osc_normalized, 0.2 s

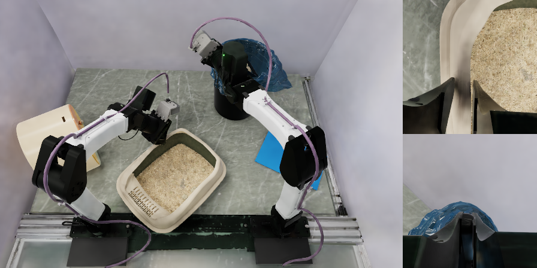R 521 -78 356, 94 32 -8, 27 -62 73, 11. L 296 114 113, 24 -50 -83, -73 -66 18, 21. Camera -182 -1 965, 51 -3 -86, -1 -100 3

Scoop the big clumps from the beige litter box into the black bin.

[0.050, -0.122, -0.045, 0.221, 0.066, -0.026, 1.00, 0.000, -0.004, 0.000, 0.000, 0.000, 0.000, 0.72]
